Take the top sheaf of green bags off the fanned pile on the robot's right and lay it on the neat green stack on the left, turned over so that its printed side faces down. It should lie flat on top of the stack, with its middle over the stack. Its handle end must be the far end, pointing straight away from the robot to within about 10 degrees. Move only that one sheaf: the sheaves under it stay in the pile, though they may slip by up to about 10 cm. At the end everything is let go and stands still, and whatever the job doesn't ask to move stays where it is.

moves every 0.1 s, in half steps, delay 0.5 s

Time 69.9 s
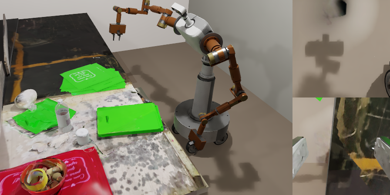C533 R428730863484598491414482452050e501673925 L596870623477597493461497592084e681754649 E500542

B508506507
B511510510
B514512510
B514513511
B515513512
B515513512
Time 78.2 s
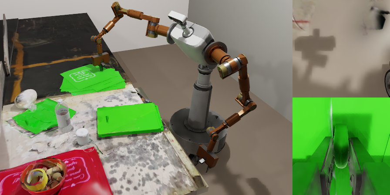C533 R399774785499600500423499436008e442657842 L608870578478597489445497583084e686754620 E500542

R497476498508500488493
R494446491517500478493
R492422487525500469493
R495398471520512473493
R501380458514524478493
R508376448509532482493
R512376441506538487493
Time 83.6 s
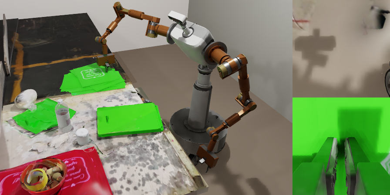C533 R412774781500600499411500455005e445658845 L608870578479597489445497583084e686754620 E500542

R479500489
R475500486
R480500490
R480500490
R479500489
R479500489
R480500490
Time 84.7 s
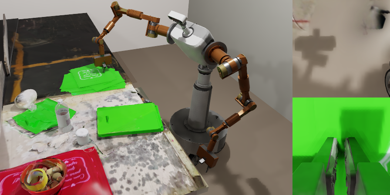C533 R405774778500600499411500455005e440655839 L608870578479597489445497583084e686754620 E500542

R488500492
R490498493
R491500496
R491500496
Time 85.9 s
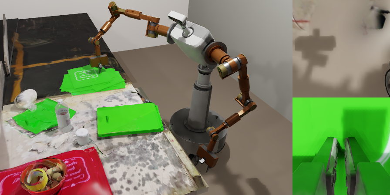C533 R397774774500600499411500455005e435653832 L608870578479597489445497583084e686754620 E500542

R495500497
R495500497
R495498497
R495498497
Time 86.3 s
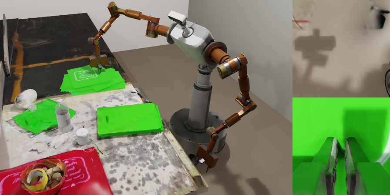C533 R396774774500600499411500455005e435653831 L608870578479597489445497583084e686754620 E500542

R497500498
R498502496
R495502497
R495500497
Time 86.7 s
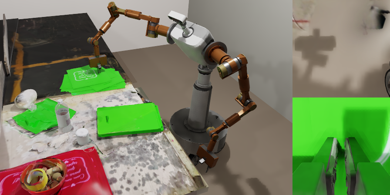C533 R395774773500600499411500455005e434653830 L608870578479597489445497583084e686754620 E500542

hold
hold
hold
hold
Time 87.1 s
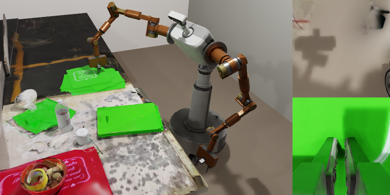C533 R394774773500600500411500455005e434653830 L608870578479597489445497583084e686754620 E500542

R500500500
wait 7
R500488500
R498476499
R515462503500502500510
R532452506500504500510
R549472513499506502522
R564496518499506502520
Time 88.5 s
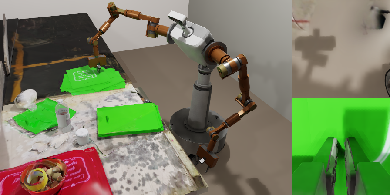C533 R394773773500600500411500455005e434653830 L608870578479597489445497583084e686754620 E500542

R552516515500504500512
R534528510500504500509
R517530507
R506526502
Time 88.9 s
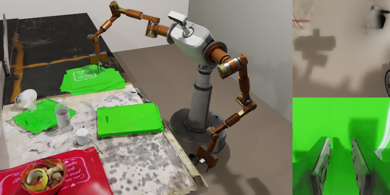C533 R398766773500600500410500456023e438654835 L609870578479597489445497583084e687754620 E500542

R502514501
R502504501
hold
hold
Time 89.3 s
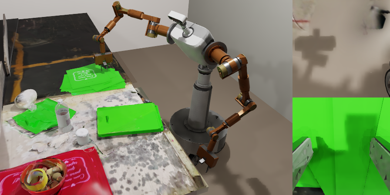C533 R408769776499600500409499459043e443657842 L608870578479597489445497583084e686754620 E500542

R498502499
R498504499
R498504499
R498504499
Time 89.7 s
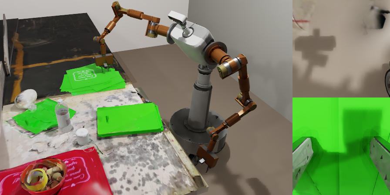C533 R409772777499600500409499459043e442656841 L608870578479597489445497583084e686754620 E500542

R498506499
R500506500
R500504500
R498504499
R498504499
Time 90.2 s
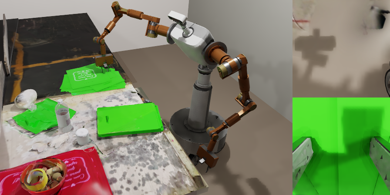C533 R408773776499600500409499459043e441656841 L608870578479597489445497583084e686754620 E500542

R500500500
hold
hold
hold
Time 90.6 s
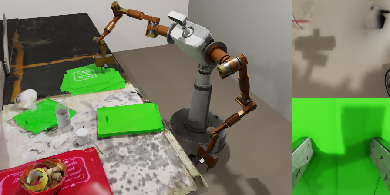C533 R408774776500600500409499459043e441655840 L608870578479597489445497583084e686754620 E500542

R500502500500500500460
R500500500500500500460
R500500500500500500478
R498500499500500500493
R500500500500500500493
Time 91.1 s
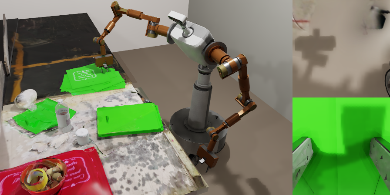C533 R408774776500600500409500459043e440655839 L608870578479597489445497583084e686754620 E500542

R500500500500500500493
hold
hold
hold
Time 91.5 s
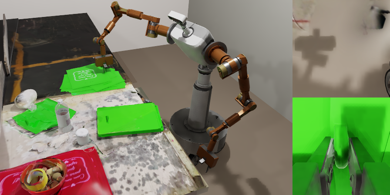C533 R408774776500600500408500460008e440655839 L608870578479597489445497583084e686754620 E500542

hold
R498488499502500494493
R497478498505500489493
R493452496511500476493
R491426492516500465493
R490402475512510467493
R492384461508520474493
R496380452505526482493
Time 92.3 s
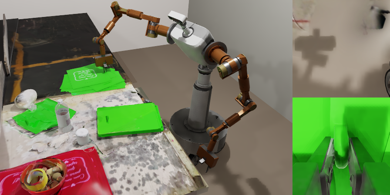C533 R408773777503600501409503459008e439655838 L608870578479597489445497583084e686754620 E500542

R499380447504530486493
R506386432503532488493
R512396419502532487493
R523414403498536484493
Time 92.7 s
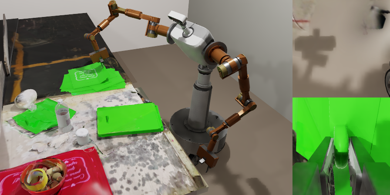C533 R407755774526596509410528466008e434651828 L608870578479597489445497583084e686754620 E500542

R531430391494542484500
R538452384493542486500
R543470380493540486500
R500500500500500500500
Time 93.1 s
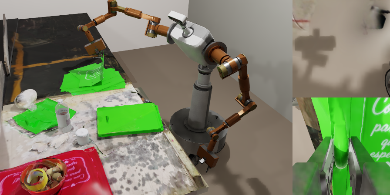C533 R408730761539592504409539489004e431646821 L608870578479597489445497583084e687754620 E500543

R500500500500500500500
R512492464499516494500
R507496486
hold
